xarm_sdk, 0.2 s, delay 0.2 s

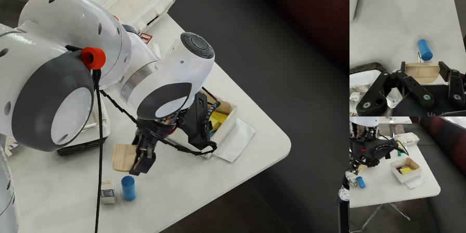R 350 -224 110, -1 37 -93, -99 13 6, 67. Camera -386 -210 1163, 62 -8 -78, -13 -99 0
arm.set_servo_cartesian([350.3, -223.9, 109.9, 176.1, 21.3, -98.8])
arm.set_gripper_position(646)

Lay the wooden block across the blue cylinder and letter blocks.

arm.set_servo_cartesian([329.6, -201.9, 100.8, 174.7, 24.8, -89.9])
arm.set_gripper_position(264)
